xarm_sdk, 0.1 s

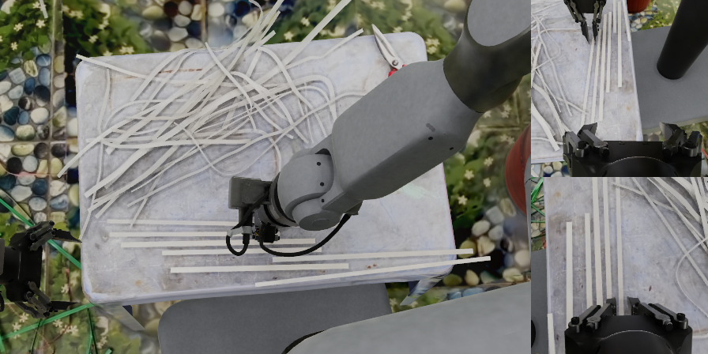R 303 15 18, 7 30 -95, 97 -23 0, 15. L 266 277 142, -9 -46 -88, -98 20 0, 87. Camera 122 24 1121, 22 -5 -97, -22 -98 0
right.set_servo_cartesian([302.7, 14.8, 17.7, -179.9, -18.2, 76.5])
right.set_gripper_position(147)
left.set_servo_cartesian([266.1, 277.4, 141.9, 179.9, -27.9, -101.4])
left.set_gripper_position(842)

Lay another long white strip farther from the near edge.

right.set_servo_cartesian([301.6, 14.1, 11.8, -179.8, -18.1, 76.4])
right.set_gripper_position(148)
left.set_servo_cartesian([265.9, 277.5, 141.8, 180.0, -27.9, -101.4])
left.set_gripper_position(847)
